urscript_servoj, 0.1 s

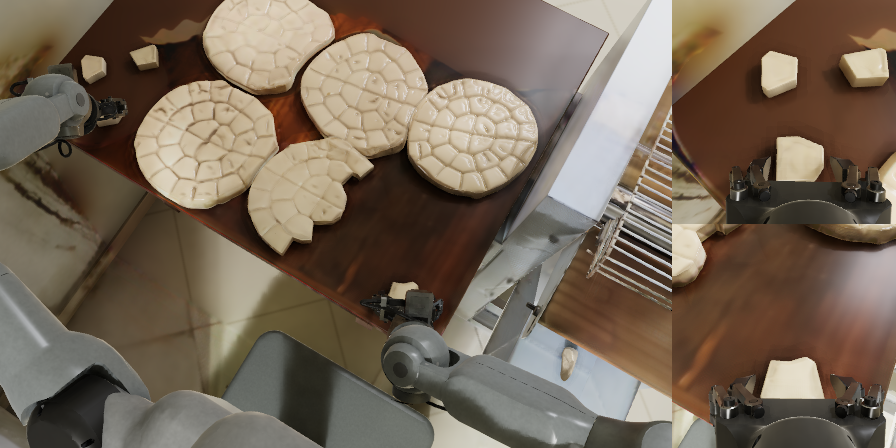R joints 25 51 -88 123 123 -8 58, 412 -27 24, 45 21 -87, 44 -90 1, 81. L joints 106 22 -26 -76 -143 18 -17, 437 696 24, 35 29 -89, 65 -76 0, 67. Camera 133 -38 1217, 27 16 -95, 51 -86 0
servoj([0.4372, 0.8988, -1.5344, 2.1403, 2.1393, -0.1422, 1.0042]) # right
rq_move(23) # right
servoj([1.8482, 0.3781, -0.4554, -1.3297, -2.4955, 0.3143, -0.2881]) # left
rq_move(65) # left

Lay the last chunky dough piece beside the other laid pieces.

servoj([0.4810, 0.8839, -1.5071, 2.1729, 2.1922, -0.1666, 1.0246]) # right
rq_move(21) # right
servoj([1.7087, 0.3797, -0.3757, -1.3630, -2.4917, 0.3580, -0.3145]) # left
rq_move(61) # left
